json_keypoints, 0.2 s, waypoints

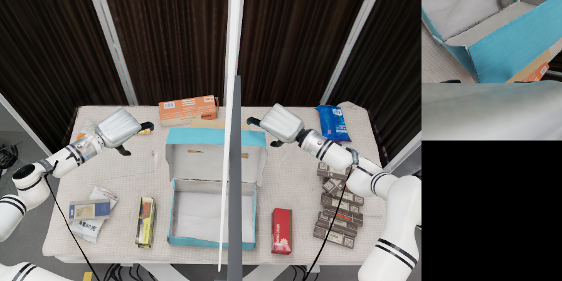R 507 -107 291, 6 49 -87, 47 76 45, 84, tips -23 74 136, -33 144 144, -31 76 88, -43 78 70, -59 76 60. L 465 247 304, 9 -39 -92, 67 -66 34, 84, tips 2 74 137, 15 143 150, 19 75 87, 34 77 76, 49 78 63. Camera -33 17 1200, 49 2 -87, 3 -100 -1
{"right": {"points": [500.5, -165.8, 395.2, 482.7, -147.0, 267.0, 531.9, -68.0, 314.1], "thumb": [-22.7, 74.0, 136.3], "index": [-32.9, 143.7, 144.2], "middle": [-30.8, 75.9, 88.5], "ring": [-42.9, 78.0, 69.9], "little": [-58.9, 75.9, 60.5]}, "left": {"points": [454.9, 292.8, 414.3, 500.1, 212.4, 321.6, 430.5, 280.7, 286.4], "thumb": [1.9, 74.3, 137.5], "index": [15.1, 143.1, 149.5], "middle": [19.3, 75.4, 86.8], "ring": [33.9, 76.7, 75.5], "little": [49.0, 78.5, 62.9]}}

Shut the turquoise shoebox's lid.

{"right": {"points": [501.1, -166.3, 394.8, 481.5, -149.7, 265.3, 533.7, -66.3, 315.0], "thumb": [-22.6, 74.5, 135.9], "index": [-33.0, 143.2, 144.3], "middle": [-30.7, 75.9, 88.4]}, "left": {"points": [481.6, 249.9, 410.5, 523.1, 160.3, 323.0, 457.6, 238.0, 281.3], "thumb": [1.8, 74.5, 137.3], "index": [15.1, 142.9, 149.6]}}
